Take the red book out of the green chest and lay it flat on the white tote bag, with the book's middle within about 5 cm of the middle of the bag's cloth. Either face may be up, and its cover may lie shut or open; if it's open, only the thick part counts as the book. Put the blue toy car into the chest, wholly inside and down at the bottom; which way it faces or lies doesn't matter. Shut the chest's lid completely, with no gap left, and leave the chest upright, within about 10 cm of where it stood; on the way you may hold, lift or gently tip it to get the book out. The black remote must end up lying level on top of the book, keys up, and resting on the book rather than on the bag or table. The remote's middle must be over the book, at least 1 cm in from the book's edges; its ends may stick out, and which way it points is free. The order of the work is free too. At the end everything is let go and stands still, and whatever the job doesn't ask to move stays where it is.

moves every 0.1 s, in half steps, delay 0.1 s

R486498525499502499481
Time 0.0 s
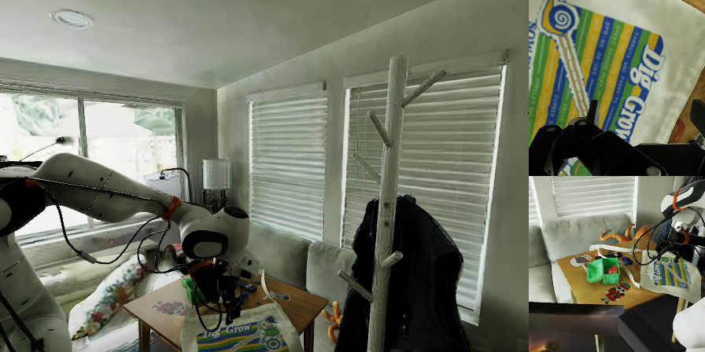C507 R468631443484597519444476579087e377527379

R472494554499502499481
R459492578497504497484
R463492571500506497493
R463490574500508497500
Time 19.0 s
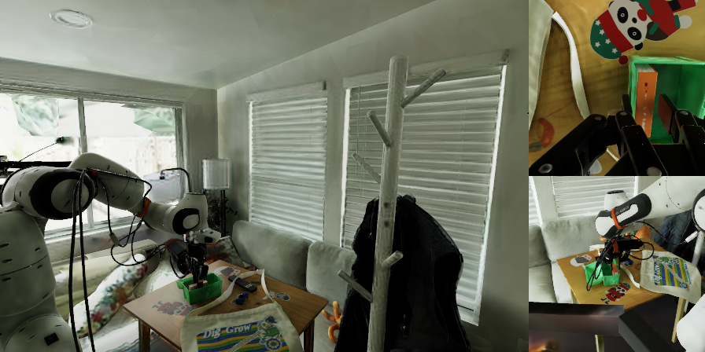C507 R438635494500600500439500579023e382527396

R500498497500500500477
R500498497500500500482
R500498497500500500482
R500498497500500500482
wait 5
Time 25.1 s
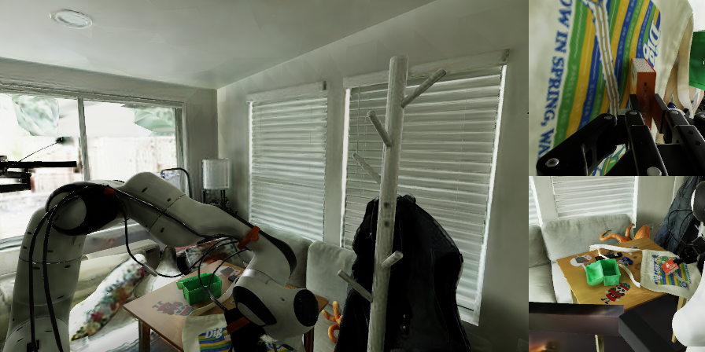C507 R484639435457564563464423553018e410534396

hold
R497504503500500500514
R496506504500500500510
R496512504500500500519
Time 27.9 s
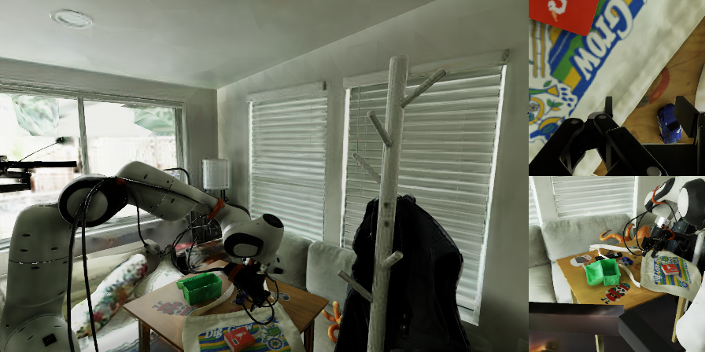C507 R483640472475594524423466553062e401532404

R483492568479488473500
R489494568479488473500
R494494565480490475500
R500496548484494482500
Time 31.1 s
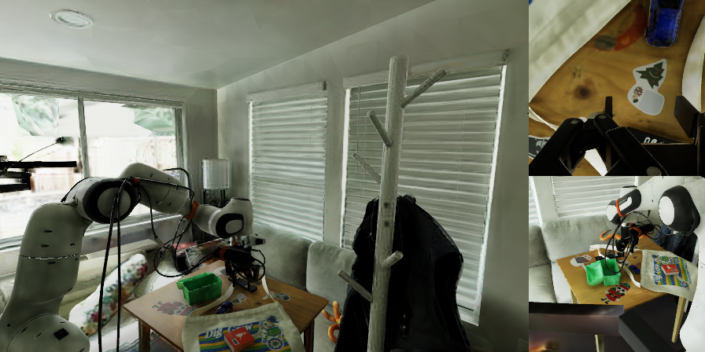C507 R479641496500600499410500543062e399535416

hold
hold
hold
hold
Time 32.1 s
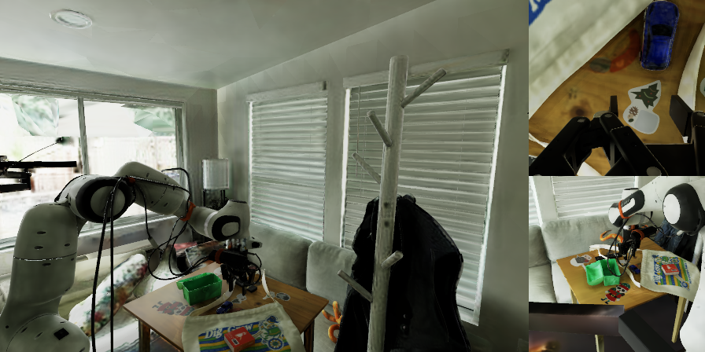C507 R474642491499600498410500544054e397533412

R450506445506510497500
R457512452504508496500
R466516463504508496500
R476518473504506496500
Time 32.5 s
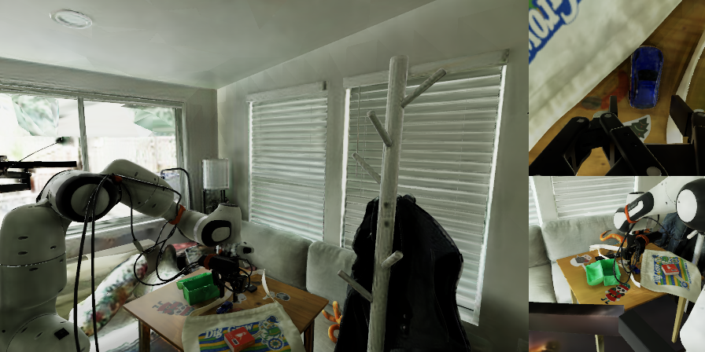C507 R467644483498600498411499546054e393530404

R486514486504506496500
R496516496504506496500
R503516503504504496500
R506518506504504496500
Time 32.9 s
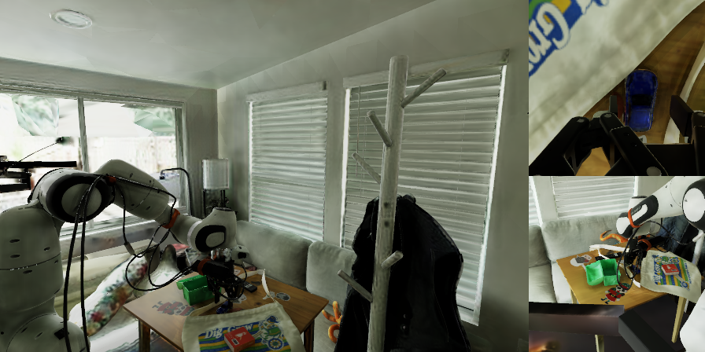C507 R464646479498600498412499547054e391529401

R507518507503504497500
R509520508503504497500
R510520510503504497500
R513518513503504497500
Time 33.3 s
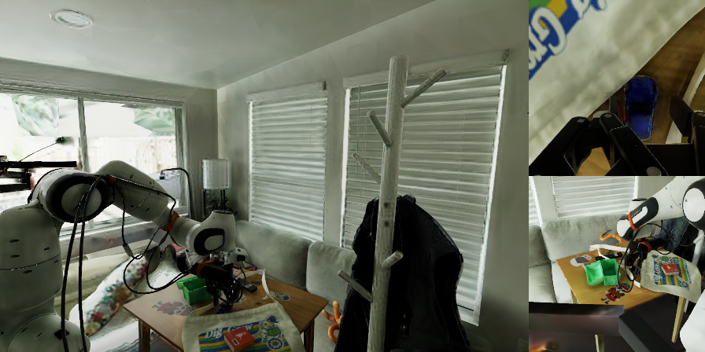C507 R463649478499600498412499547054e391529401

R513514513503504497500
R514512514503504497500
R514510514503504497500
R514508514503504497500
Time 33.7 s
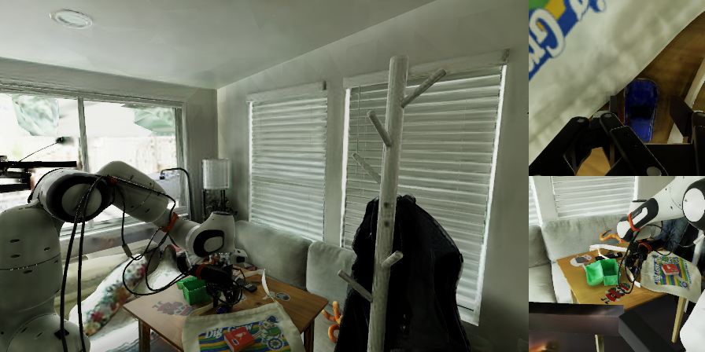C507 R463649478499600498412500547054e391529401

R514508514503504497500
R513508513
R510506510
R507502507
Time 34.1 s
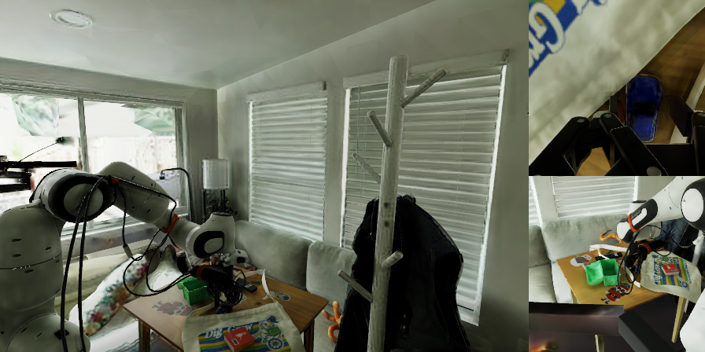C507 R464650479500600499412500548054e392529402

R504500504
R503500503
hold
hold
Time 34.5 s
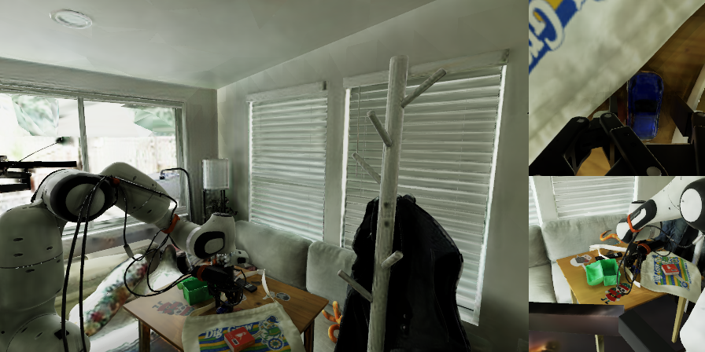C507 R465651480500600500413500548054e392529402

hold
hold
hold
hold
R497498500500500500460
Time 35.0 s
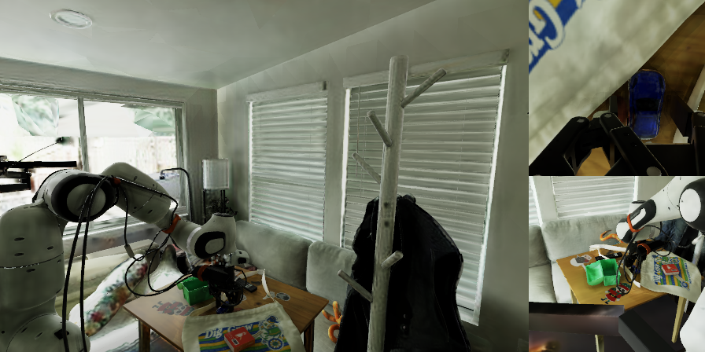C507 R465651480500600500413500549054e392530403

R497498500500500500460
R497498500500500500460
R497498500500500500460
R497498500500500500467
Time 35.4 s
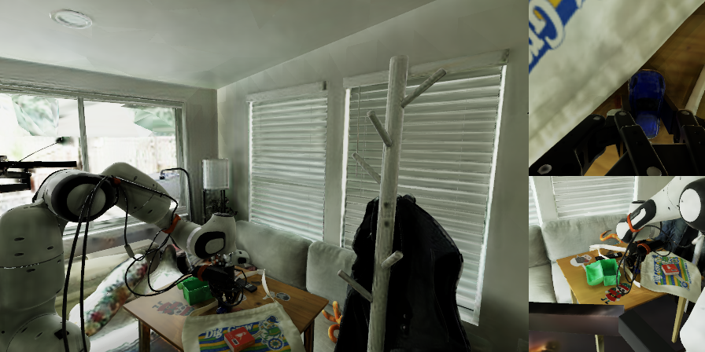C507 R465651480500600500413500549032e392530403

R499498499500500500469
R499498499500500500469
R499498499500500500469
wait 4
R492458506500510500490
R484418513500520500490
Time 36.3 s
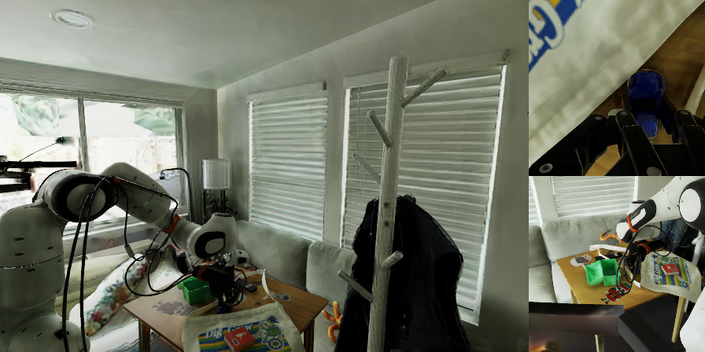C507 R465650480500600500413500549031e392529402

R473390521500528500490
R465378527500530500490
R452400534499530499490
R445426541497532497490
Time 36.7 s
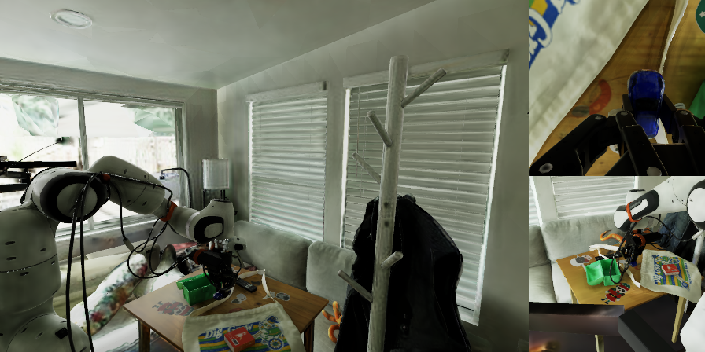C507 R460634485498600502421498561031e389528398

R456460533496524496490
R453484538494522497490
R453496541494522497490
R452500543494522497490
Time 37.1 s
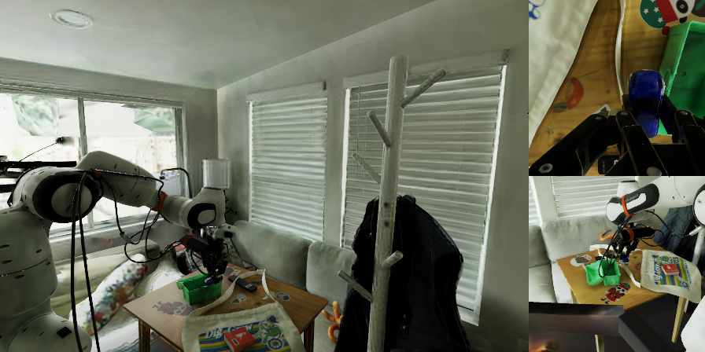C507 R452629491499600502428498570031e387527396

R466502534494516497490
R473504530494514497490
R482506527494512497490
R483506525494512497490
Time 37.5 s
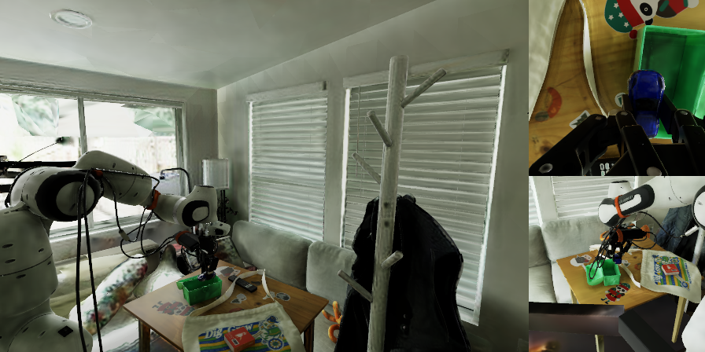C507 R445628496499600502434498575031e386527397

R486508525494510497490
R487508524496508499490
R492506520496508499490
R493506518496508499490
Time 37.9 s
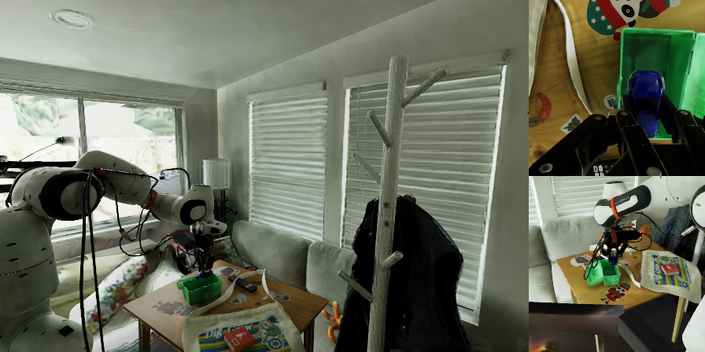C507 R442628500499600502438498578031e386528398

R492506517496508499490
R492506517496506499490
R493508516496506499490
R497508511
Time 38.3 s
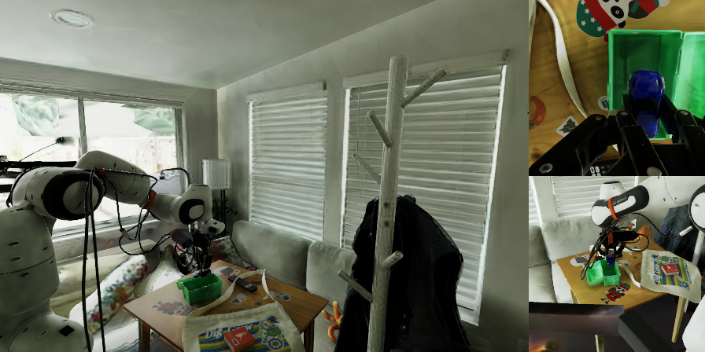C507 R440628502499600502440498580031e386528399

R501508507
R504506504
R506506503
R506506503
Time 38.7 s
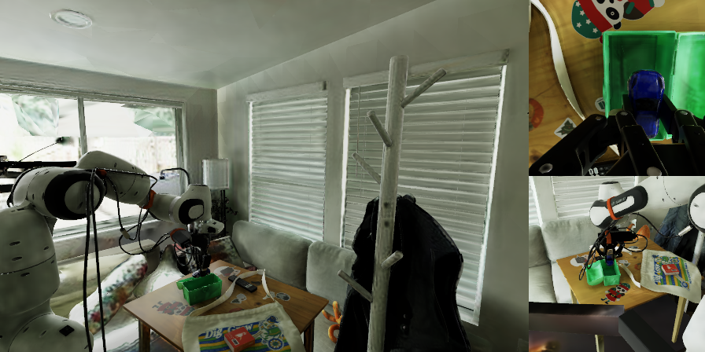C507 R439629503499600501441499581031e386528400

R506504503
R506502500
R504500499
R503498497
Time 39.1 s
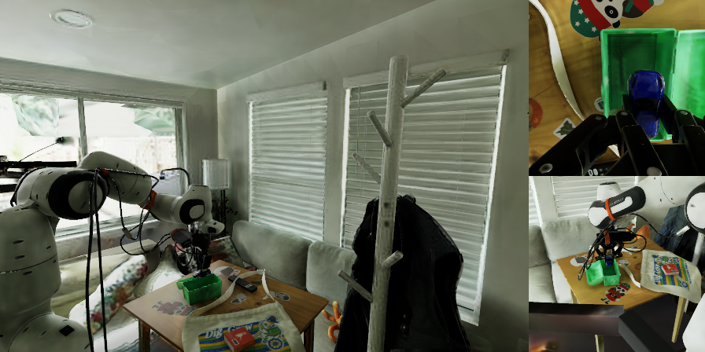C507 R439629503500600500442500581031e386528401

R503498497
hold
hold
hold
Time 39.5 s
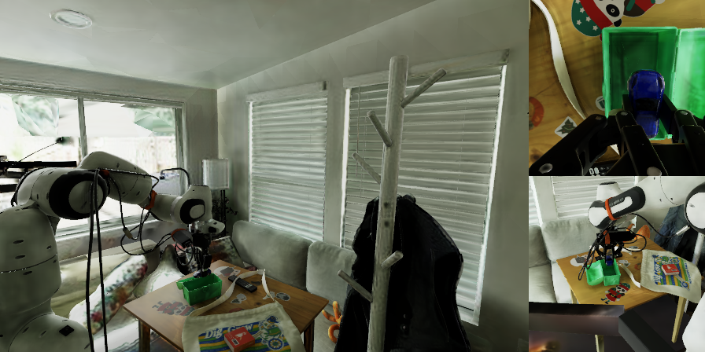C507 R440629503500600500442500581031e386528401

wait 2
R499522496
R499544493
R499546493
R500556497
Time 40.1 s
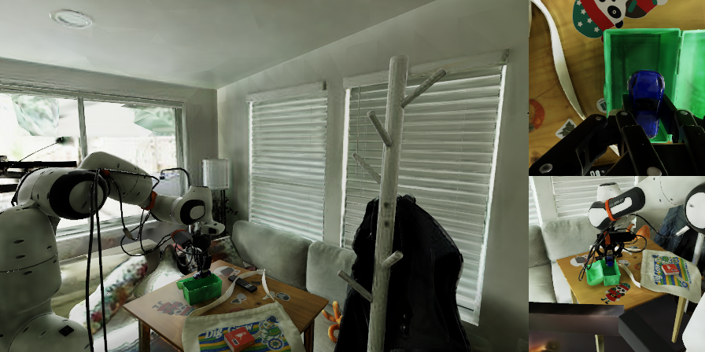C507 R440631502500600499442501581031e386528402

R501556501
R503554503
R500542503
R500536503
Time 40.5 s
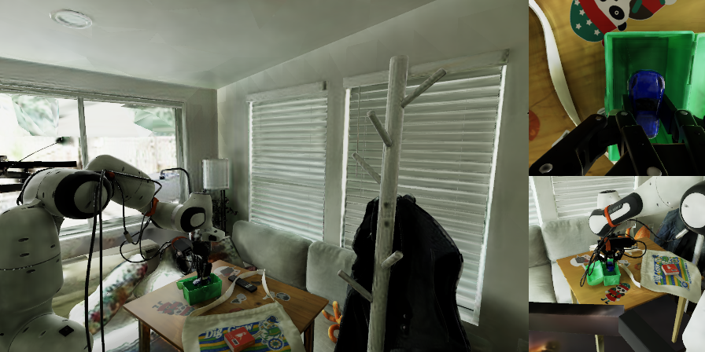C507 R440638502500600498442502581031e387529404

R500530503
R500530503
R500530503
R500530503
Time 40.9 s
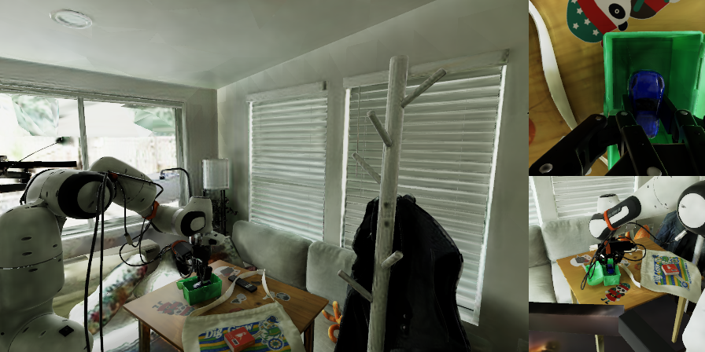C507 R440641502500600498442502581031e388529405

R500530503
R500528503
R500522503
R499516504
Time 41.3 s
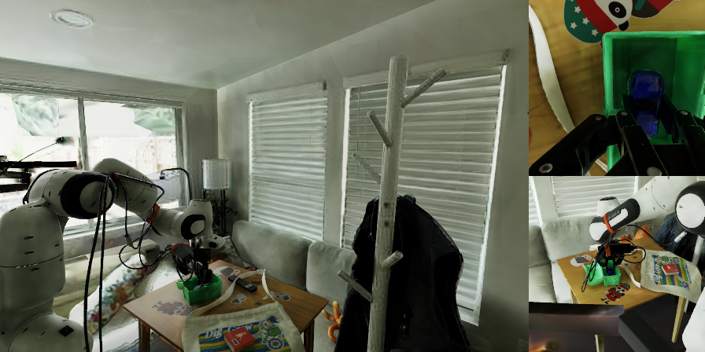C507 R440644502500600498442502581031e388530406

R497512503
R497510503
R499510501
R499510501
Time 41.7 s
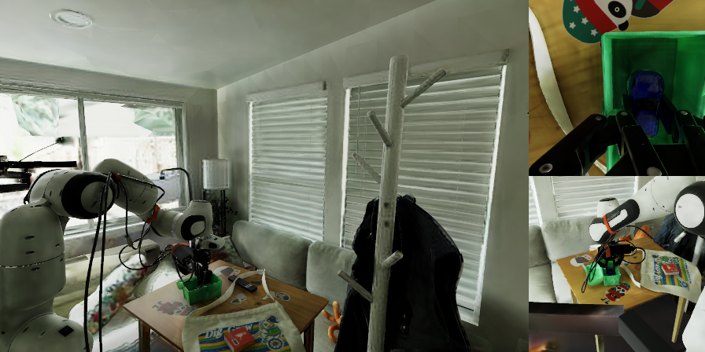C507 R440645502500600498442502581031e388530407

R499508501
R497504500
hold
hold
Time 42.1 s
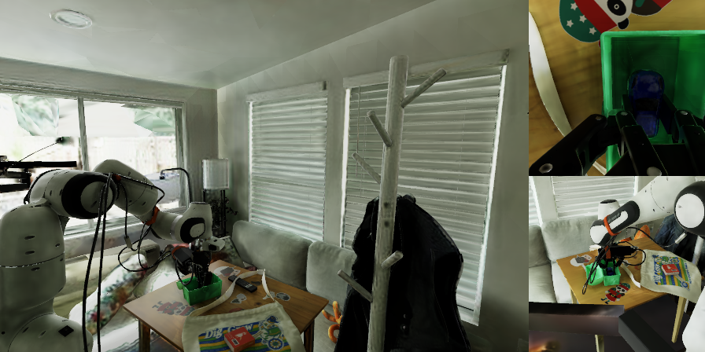C507 R440646502501600499442501581031e388530407

R497496500
R499496499
R499496499
hold
